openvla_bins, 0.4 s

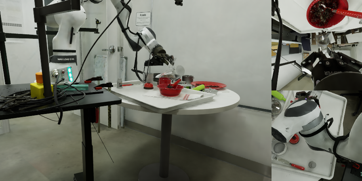R 207 -161 1164, 38 57 -73, 91 -9 41, 26. Camera 295, 2 -98 -22

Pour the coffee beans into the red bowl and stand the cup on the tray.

126 128 131 120 128 124 1
